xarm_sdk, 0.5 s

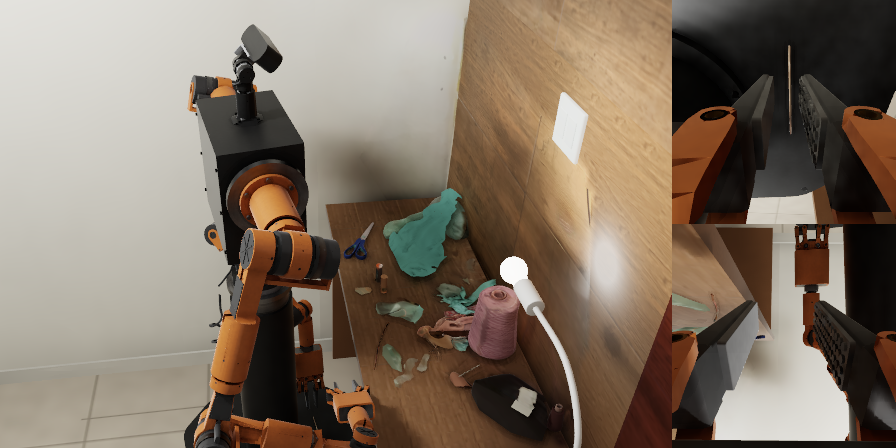R 152 -202 55, 15 86 -50, -99 17 -1, 38. L 135 58 -282, -1 -23 -97, 100 -7 0, 17. Base. Camera -232 -1332 1359, 25 79 -56, 95 -30 0
right.set_servo_cartesian([152.5, -202.4, 55.0, -179.4, 60.3, -99.3])
right.set_gripper_position(448)
left.set_servo_cartesian([134.8, 57.6, -282.0, 179.8, 13.5, 86.0])
left.set_gripper_position(194)
base.move(0.0, 0.0, 0.0)

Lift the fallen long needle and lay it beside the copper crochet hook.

right.set_servo_cartesian([152.8, -202.3, 49.9, -179.4, 60.3, -99.3])
right.set_gripper_position(472)
left.set_servo_cartesian([136.8, 56.9, -286.8, 179.7, 13.5, 86.2])
left.set_gripper_position(189)
base.move(0.1, 0.3, 0.0)
